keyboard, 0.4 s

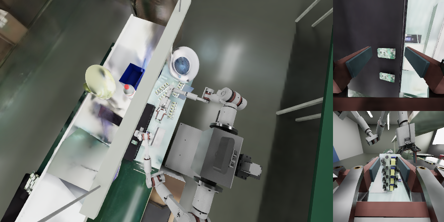R -62 1242 242, -36 0 -93, -93 0 36, 41. L -239 1310 123, -19 96 20, 90 25 -35, 69. Camera 1418, 0 97 24, 100 0 0

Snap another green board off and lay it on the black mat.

R> x41 L> d48 r28 w10 i27 e4 l7
